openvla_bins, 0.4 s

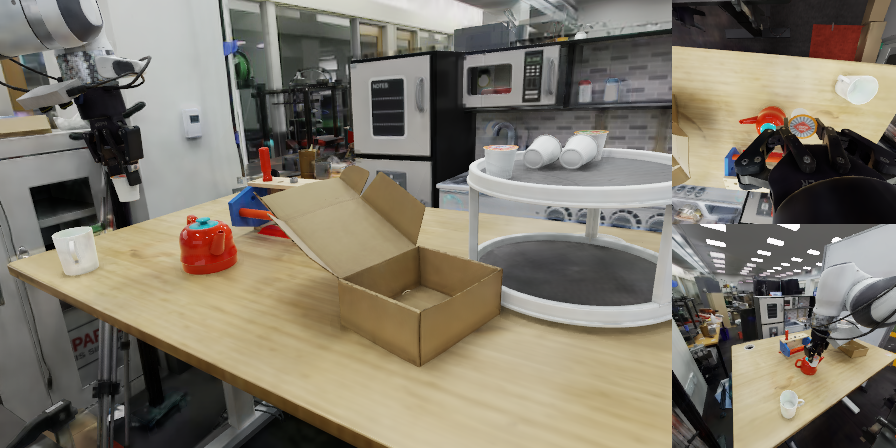R -385 -81 805, 15 93 34, -84 -6 53, 49. Camera 326, -8 -95 -30

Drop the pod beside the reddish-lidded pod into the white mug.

54 140 147 128 127 127 25
